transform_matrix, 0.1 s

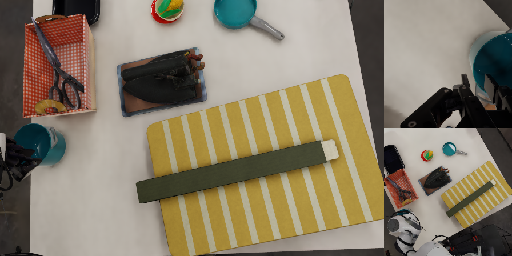R 476 296 131, 0 -3 -100, 67 75 -2, 28. Camera 441 -209 784, 16 18 -97, 3 -98 -18
matrix: -0.746 0.666 0.004 0.476 0.665 0.746 -0.027 0.296 -0.021 -0.017 -1.000 0.131; gripper: 0.028

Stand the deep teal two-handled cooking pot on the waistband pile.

matrix: -0.737 0.676 -0.004 0.474 0.676 0.737 -0.003 0.299 0.001 -0.005 -1.000 0.123
